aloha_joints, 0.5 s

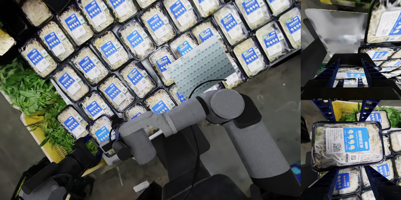R joints -75 -24 66 -96 -64 68 -95, 332 128 139, 8 46 -88, 100 0 9, 72. L joints -22 67 -16 -108 86 82 -33, 323 249 140, 1 -33 -94, 100 5 -1, 70. Camera 428 -110 828, -10 7 -99, -54 -84 0
[-0.388, 1.171, -0.278, -1.889, 1.499, 1.428, -0.580, 0.67, -1.301, -0.416, 1.155, -1.684, -1.109, 1.194, -1.662, 0.70]

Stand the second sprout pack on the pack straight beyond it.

[-0.704, 1.015, -0.392, -1.481, 1.473, 1.517, -0.421, 0.67, -1.380, -0.329, 1.083, -1.280, -1.265, 1.133, -1.986, 0.69]
